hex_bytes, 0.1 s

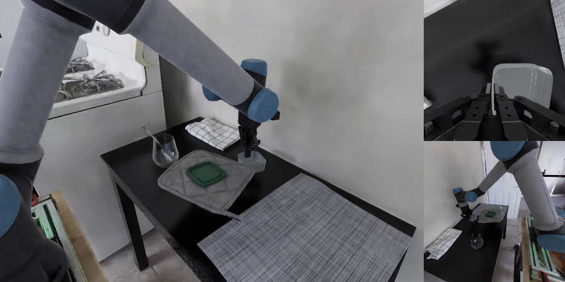R 125 461 665, 1 100 -6, 28 -6 -96, 4. Camera 527, 0 53 85, 100 -1 0

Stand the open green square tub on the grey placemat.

8DC97A8158017FB85FFFF
